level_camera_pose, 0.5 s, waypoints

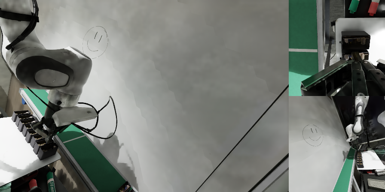R -198 402 378, -2 100 -2, -47 -2 -88, 0. Camera 511, 12 23 97, 89 -45 0
R450600345498600498453498412000

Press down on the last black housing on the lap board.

R455602341499600498455497411000
